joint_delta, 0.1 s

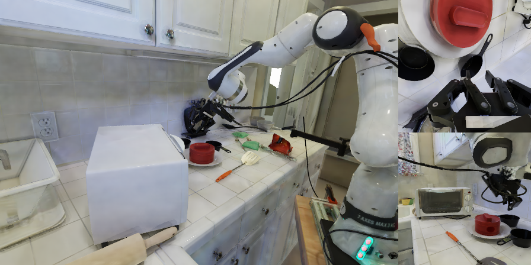R joints -42 19 16 -113 38 153 -11, 648 -279 126, 53 14 -84, 59 64 48, 40. Camera 315 636 417, 30 -90 -30, -94 -34 6

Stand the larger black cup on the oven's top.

R478554510558427533354499
